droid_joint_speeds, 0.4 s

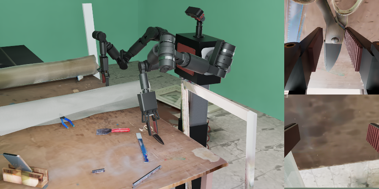R joints -70 61 125 -111 45 143 16, 428 -439 108, -4 -1 -100, 2 -100 1, 86. L joints -24 54 28 -111 -108 76 -12, 353 308 63, -6 35 -93, -98 -21 -2, 31. Camera 940 1736 842, -32 -88 -34, -94 34 0

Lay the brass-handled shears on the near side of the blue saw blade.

[0.00, 0.00, 0.00, 0.00, 0.00, 0.00, 0.00, 0.00, 0.01, -0.01, 0.01, -0.05, -0.28, -0.01, -0.59, 1.00]
